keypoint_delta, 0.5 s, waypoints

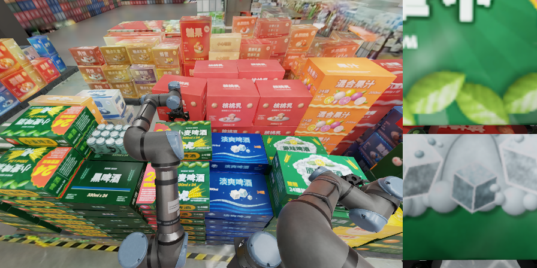R 610 797 291, 3 98 18, 99 0 -16, 87. L -181 787 897, 0 100 -3, -100 0 0, 87. Camera 1865, -2 71 71, 100 3 0

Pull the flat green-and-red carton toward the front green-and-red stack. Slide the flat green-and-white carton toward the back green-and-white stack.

R555504484497500506506500506 L585500504504501500495501499
